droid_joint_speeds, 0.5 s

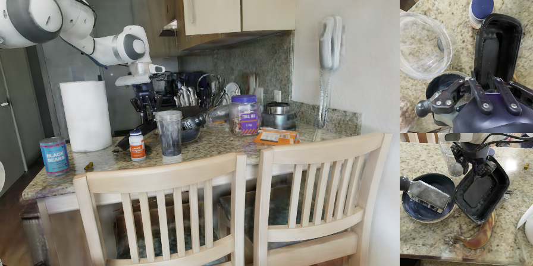R joints 5 23 0 -85 -4 109 -2, 680 40 124, 2 -7 -100, -11 99 -7, 31. Camera -178 -560 325, 88 39 -26, 39 -92 -5

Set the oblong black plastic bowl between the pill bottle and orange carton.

[0.00, 0.00, 0.00, -0.02, 0.00, 0.02, 0.00, 0.64]
